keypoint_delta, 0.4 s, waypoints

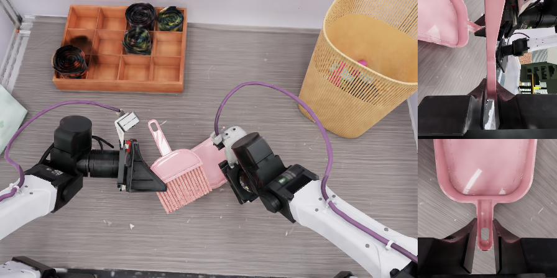R 83 799 237, -32 85 41, 81 2 59, 25. L -88 724 216, 97 25 5, 25 -87 -42, 9. Camera 863, 1 92 40, 100 -2 0

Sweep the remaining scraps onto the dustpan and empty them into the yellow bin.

R497513501526505511485503482 L500500500498508504503491496
